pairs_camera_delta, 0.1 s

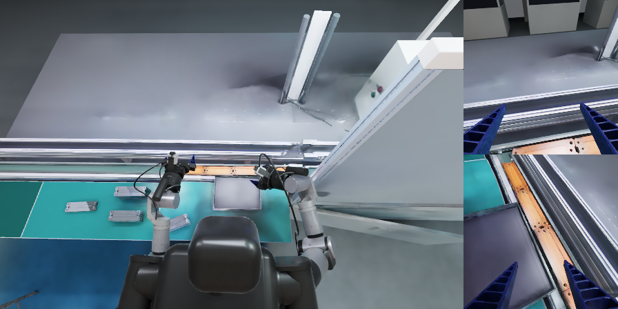R 116 108 1155, -66 -8 74, 41 -87 27, 64. L -248 -1 1123, 16 -73 67, 99 14 -7, 103. Camera 1222, -2 -43 -90

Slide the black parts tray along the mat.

R: position x=-21 y=+4 z=+18 rotation rx=-3.0 ry=+2.6 rz=-9.4
